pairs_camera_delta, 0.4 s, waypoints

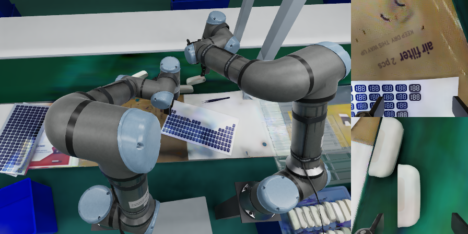R 129 -256 1127, -14 51 85, -28 -84 46, 88. L -17 -52 1051, 1 46 89, 35 -83 43, 87. Camera 949, -1 -47 -88

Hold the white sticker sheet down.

R: position x=+0 y=+0 z=+0 | L: position x=+4 y=+5 z=+3 rotation rx=-0.2 ry=-0.7 rz=-0.3
